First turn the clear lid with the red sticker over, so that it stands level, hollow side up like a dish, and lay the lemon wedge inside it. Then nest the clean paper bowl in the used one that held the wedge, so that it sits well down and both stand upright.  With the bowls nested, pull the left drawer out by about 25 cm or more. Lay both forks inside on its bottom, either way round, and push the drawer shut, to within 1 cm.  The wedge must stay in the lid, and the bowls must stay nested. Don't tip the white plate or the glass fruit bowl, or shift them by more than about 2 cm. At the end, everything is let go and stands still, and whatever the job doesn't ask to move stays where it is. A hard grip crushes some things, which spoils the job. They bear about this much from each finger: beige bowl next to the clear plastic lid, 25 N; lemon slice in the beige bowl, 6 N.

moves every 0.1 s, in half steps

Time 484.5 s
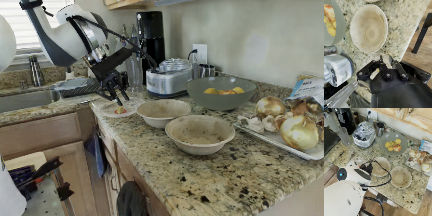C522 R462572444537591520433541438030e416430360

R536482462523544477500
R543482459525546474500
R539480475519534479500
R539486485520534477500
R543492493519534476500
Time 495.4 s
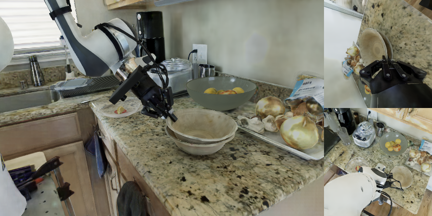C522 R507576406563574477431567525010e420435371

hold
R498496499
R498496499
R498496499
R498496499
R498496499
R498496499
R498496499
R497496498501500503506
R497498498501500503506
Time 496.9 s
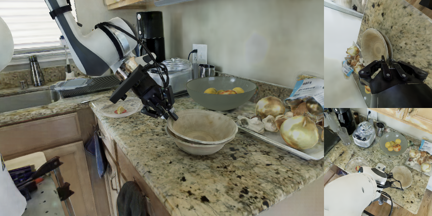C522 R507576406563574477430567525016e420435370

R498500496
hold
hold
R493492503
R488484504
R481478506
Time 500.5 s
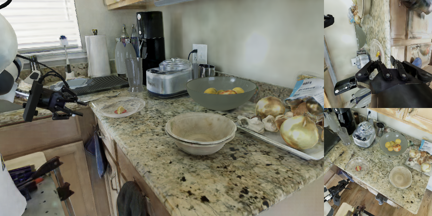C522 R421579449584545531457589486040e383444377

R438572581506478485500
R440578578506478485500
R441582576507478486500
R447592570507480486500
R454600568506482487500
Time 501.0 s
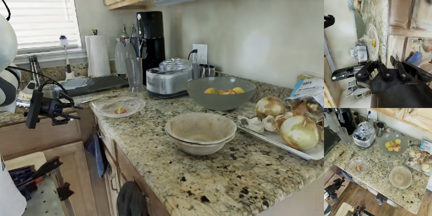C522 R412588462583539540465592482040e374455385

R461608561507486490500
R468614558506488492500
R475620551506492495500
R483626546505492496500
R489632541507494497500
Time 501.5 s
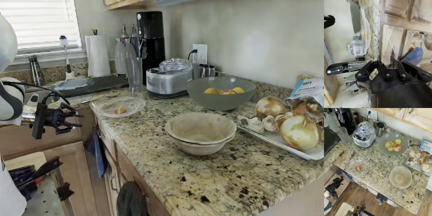C522 R409602471582535545470594481040e368470392

R493636539506496499500
R511632541e503624553
R524622543e514612551
R525600534
R531580529
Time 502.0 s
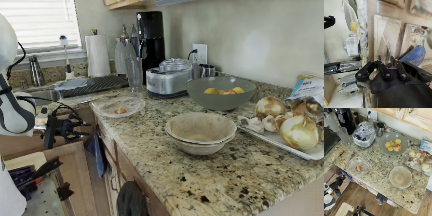C522 R412615478583533545472594482040e368484399

R527568521502496504500
R519560515501496506500
R515558510501496506500
R514558507501496506500
R513556506501494506500
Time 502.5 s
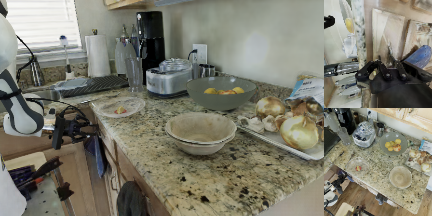C522 R418618482583533544472595483040e371489402

R508556503501494506500
R507556500501494506500
R507556500501494506500
R507554500501494506500
R506554499501496506500
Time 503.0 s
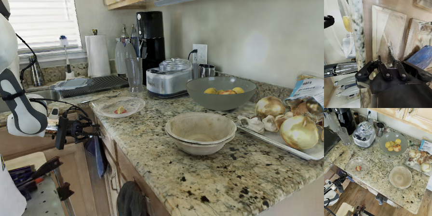C522 R420619484583533545472594483040e372490403

R510554500501496506500
R510554500501496506500
R510554500501496506500
R510554500501496506460
R510554500501496506460
R512548496501496503462
R518536498500498500472
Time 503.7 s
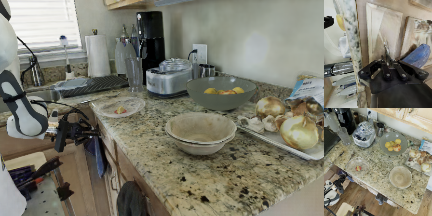C522 R418622484582535546470594483019e372491403

R518526498500500500481e503522507
R520516499501500498491
R523514499
R523512499
R523512499
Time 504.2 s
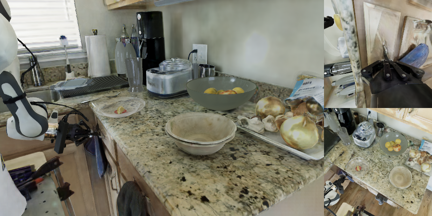C522 R418623483581535547469594483000e371492403

R523512499
R523512499
R523512499
R523512499
R523512499
R523512499
R523512499
R523512499
R523512499
R523512499
R523512499
R523512499
R523512499
R523512499
R523512499
R523512499
R523512499
R523512499
R507506490
R492502483
R484498477
R483498476
R483498476499500497536
R483498476499500497536
R484498477499500497534
R483494479499500497525
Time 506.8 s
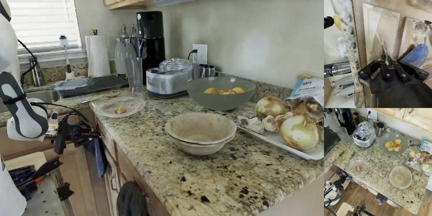C522 R418624483581535547469594482024e371493403

R482492480501500498516
R481490482501500498507
R485490483
R491490484
R500490490
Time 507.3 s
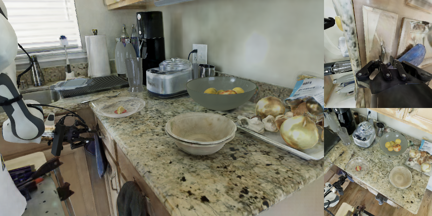C522 R415624481581534548471594483036e369493402

R505492493
R504492498
R504494501
R504498501
R511504505
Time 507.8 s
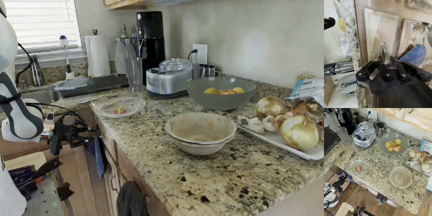C522 R415623480581534547470594484036e369491402

R518510510
R521512512
R518514512
R516516516
R514518519
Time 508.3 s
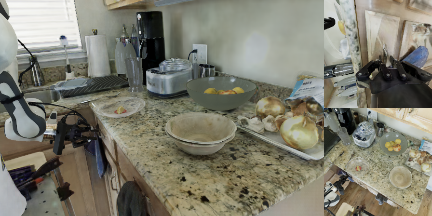C522 R419622480583534545470594484036e371491402

R510520521
R509522523
R506522523497494501500
R503524524497494501500
R501524523497494501500
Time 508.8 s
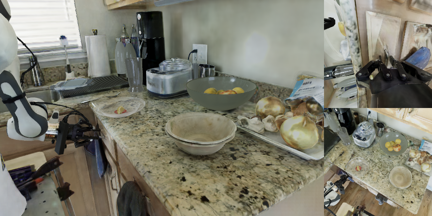C522 R421622481583533544470594485036e372491403

R499524523497494501500
R497524522497494501500
R497524522497492501500
R498524521497492501500
R499522519497494501500
R500516514
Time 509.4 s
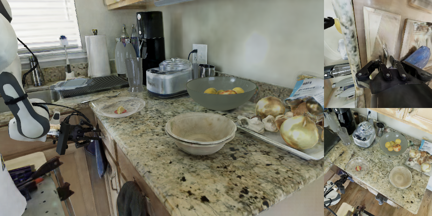C522 R421624482582534546470594484036e372493403

R499510509
R498504506
hold
R498496499
R499496497
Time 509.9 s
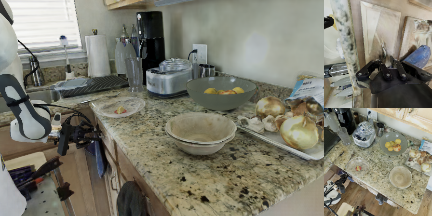C522 R421626484582534547470594483036e372495404

R501496496
R501496496
R501496496
R501496496
R501496496
R501496496
R502496497
R504496498
R503496499500500500463
R501496498500500500463
R500498500500500500466
R498498499500500500476
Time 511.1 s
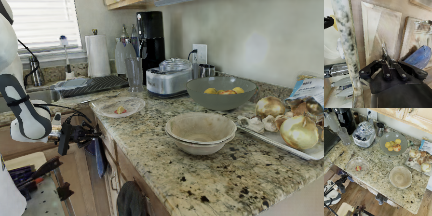C522 R421625484582534546471594483014e372495404

R498500499499500502485
R497502498499500502488
R497502498499500502488
R497502498499500502488
hold
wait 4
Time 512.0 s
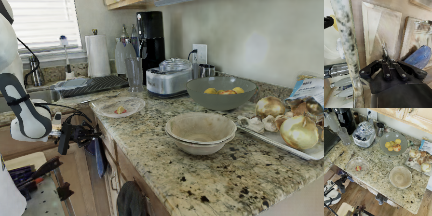C522 R421625484582535546470594483012e372494404

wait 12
R493500495
R485498490
R479498485
R474496482
R454496471
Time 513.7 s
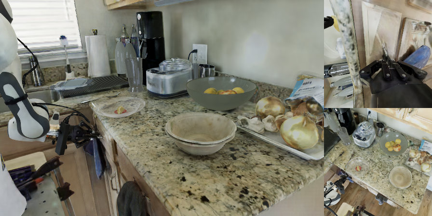C522 R419625482581536546469593482012e372493403

R437496462
R421496453
R412496447
R409496445
R411494446
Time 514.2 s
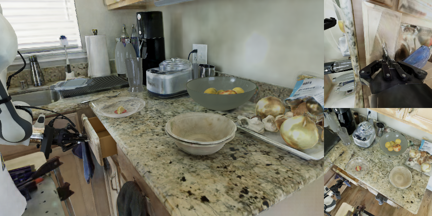C522 R405625474581536546469593481012e367491400

R416496450
R419496452
R423494453
R423494453
R423494453
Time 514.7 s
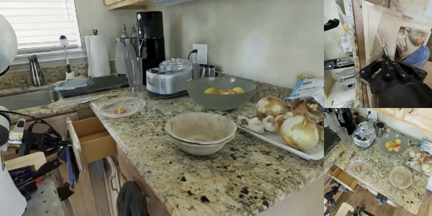C522 R389625466580537547469593480012e360490395

R423494453
R423494453505504496490
R425494454505504496490
R425494454505504496490
R432494458505506496490
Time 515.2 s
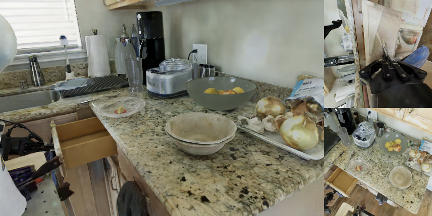C522 R375625458579538548468593480012e356490391

R451494469505506493490
R462494474505506493490
R473494479506506492490
R480494484506506492490
R483494486507508490490
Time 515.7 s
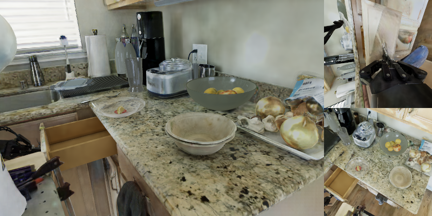C522 R364625452578539548467592479012e352490388

R490494490507508490490
R491494492507508490490
R494494491507506490490
R494494491507506490490
R491494492507506490490
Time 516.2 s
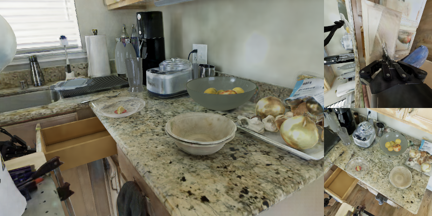C522 R361625450579539548467592479012e351491387

R490494490507506490490
R496494492507506490490
R501494496506506492490
R506494499506506492490
R507494500506506492490
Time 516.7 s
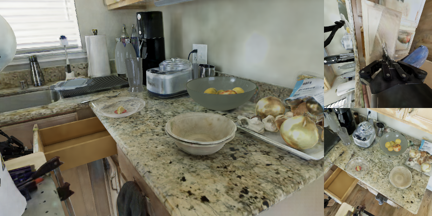C522 R359625449579539548467592479012e351492386

R509494501506506492490
R509494501507506490490
R509494501506506492490
R509494501506504492490
R509494501505502493490
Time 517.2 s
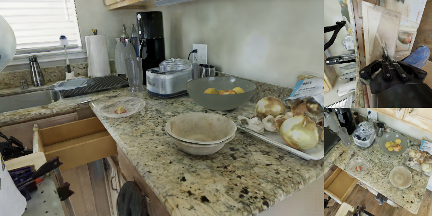C522 R359625449581536546469593482012e350494386

R507494500
R507496500
R507496500
R507496500
R507496500
R507496500
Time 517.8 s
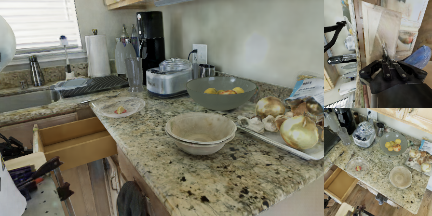C522 R359625449581535547470594482012e349495385

R506496499500500500514
R502494497500500500508
R499494494500500500508
R489500495
R483500496
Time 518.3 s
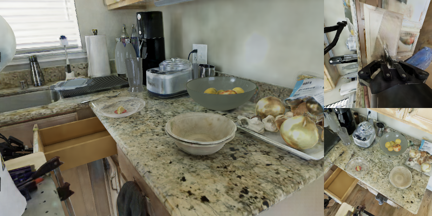C522 R360624448582533546472594483020e349494385

R480500494
R451474479500502510500
R424446463501506513500
R439412476503516524500
R462384496505524535500
R496374517507528546500
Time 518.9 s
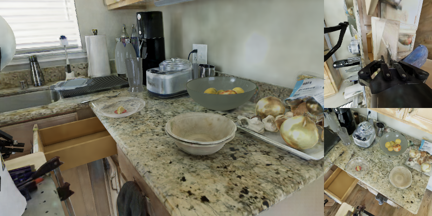C522 R354613444585536539466593488020e350486383

R525374527507532551500
R545388530506534555500
R550400529507534558500
R556416536509534557500
R558428539511532556500
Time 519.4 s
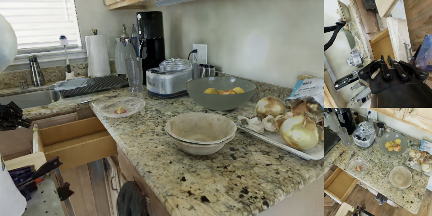C522 R365591451581555521443582504020e366462384

R557448544511528551500
R555466547511524548500
R553482550510520543500
R552490555510516538500
R552494559508514537500
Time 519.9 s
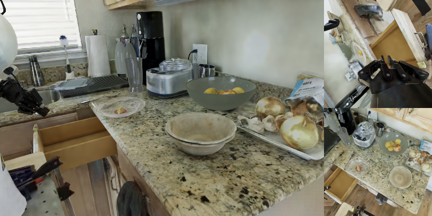C522 R380585458571570509430569520020e381451385

R550494561510514536500
R550490565510514536500
R550488568510514536500
R551486571510514536500
R552486572512512535500
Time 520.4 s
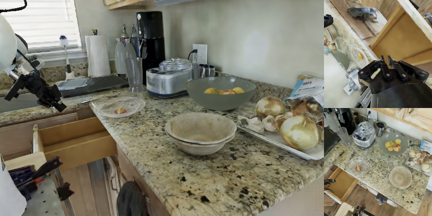C522 R393584465562579502425558531020e389448386

R553484575512512535500
R554484578514512533500
R552482579512512532500
R555480583513514531500
R555480586515514532500
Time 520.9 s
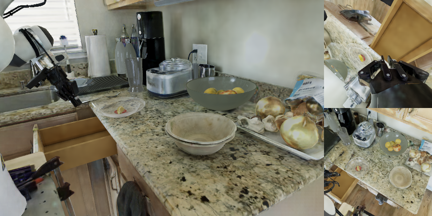C522 R406582472548587496422545544020e398447387

R557480590516514530500
R561482592516512530500
R562482593516512530500
R563484596515512527500
R563488599515514527500
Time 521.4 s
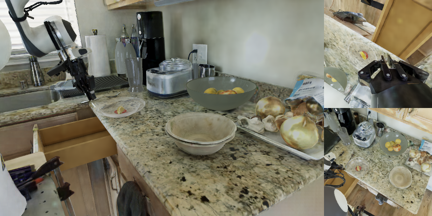C522 R420579481533594493423531556020e407447389

R562492601515514527500
R564494602516514526500
R568498602516516526500
R571498602516516526500
R552500587514510519500
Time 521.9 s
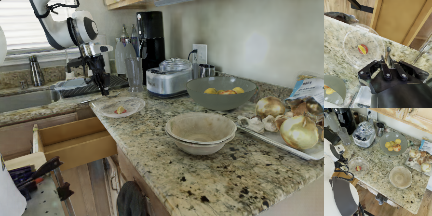C522 R433578491516598494428516568020e416452393

R550502580512510518500
R543504575511510515500
R540504573511508515500
R539504568513506513500
R538504562512506511500
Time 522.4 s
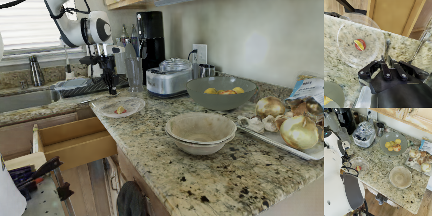C522 R439579497507600495433509574020e421457396

R535502558510504510500
R533500554512504508500
R532498553510504507500
R531498550511502505500
R531498550511502505500
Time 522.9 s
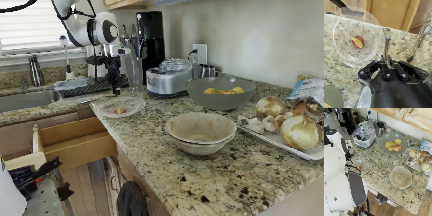C522 R443580500502600495436505576020e424460398

R529500549511502505500
R526498544511502505500
R523496540509500504500
R520494538511498502500
R518492537509498501500
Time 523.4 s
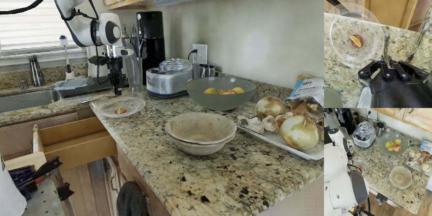C522 R444581502500600496437504578020e426462399

R518492537510498500500
R520492535510498500500
R519494530510498500500
R516498523507498500500
R510502514
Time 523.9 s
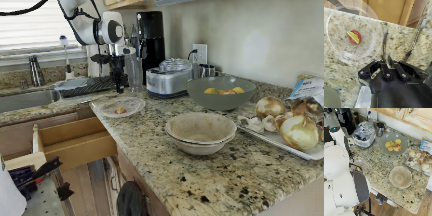C522 R446580505499600499437500577020e427463399

R504504508
R499504504
hold
hold
R502498497
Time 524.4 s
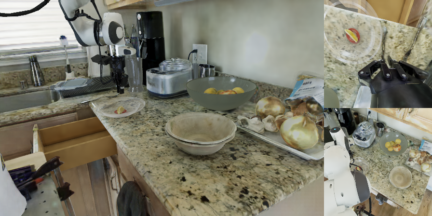C522 R446581506499600500436499577020e428464400

R502498497
R501498496
R501498496
R501498496
R499498497
R499498497
R501518498
R503536499499502497500
R503556499
R503570499
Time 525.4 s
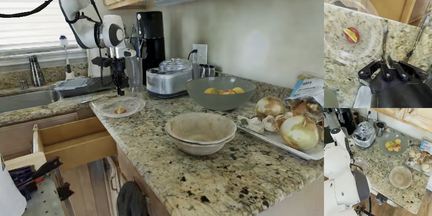C522 R446584506500600500436500577020e428465400

R503566499
R502554501
R502536504
R501522506
R503512507
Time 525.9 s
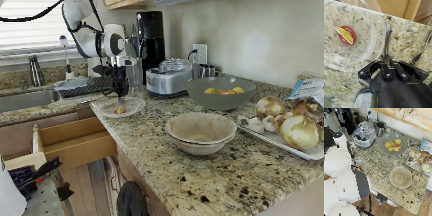C522 R446592505500600500436500577020e429469402

R503506507
R503504507
R503504507
R503506507
R501506506
R501504503500502500479
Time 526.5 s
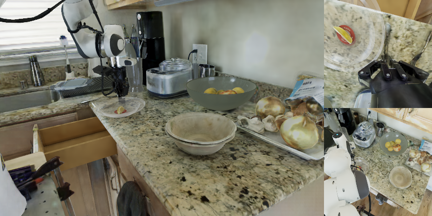C522 R446593506501600500436500577019e428470403

R502502501500502500479
R502500501500500500482
R500498500500500500491
R498500499500500500494
R498498499500500500494
R499498497500500500494
R499498497
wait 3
R499488497
R499476497
R490432493
